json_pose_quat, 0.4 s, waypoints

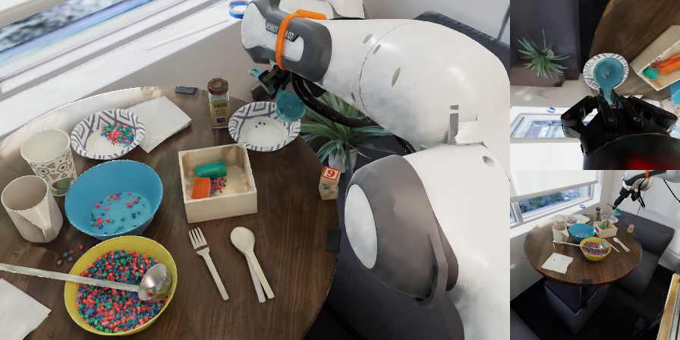R 732 -343 133, 38 3 -92, -9 100 -1, 22. Camera 130 184 787, 53 -41 -74, -63 -78 -2
{"arm": {"position": [0.732, -0.343, 0.133], "rotation": [0.196, -0.047, 0.980, 0.005], "gripper": 0.022}}

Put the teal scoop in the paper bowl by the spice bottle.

{"arm": {"position": [0.760, -0.349, 0.099], "rotation": [0.207, -0.055, 0.977, 0.013], "gripper": 0.000}}
